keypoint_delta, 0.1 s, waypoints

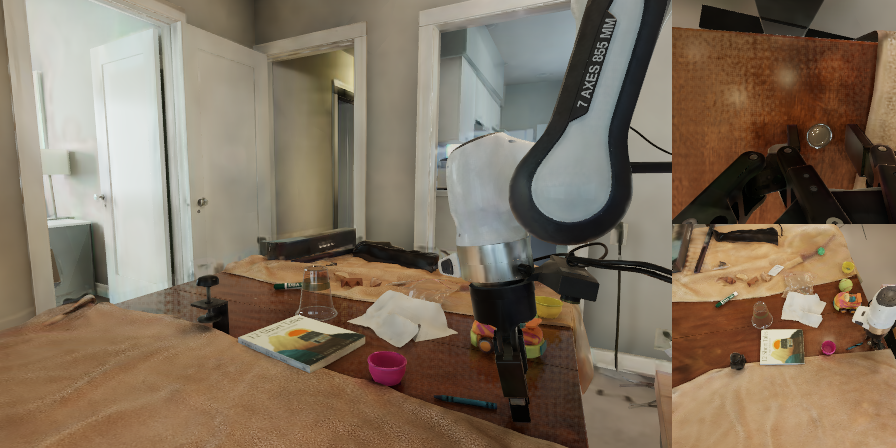R 238 295 468, 18 98 -10, -41 -2 -91, 40. Camera 315, 0 12 99, 100 1 0

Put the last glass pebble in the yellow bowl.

R499510500495500499499501507
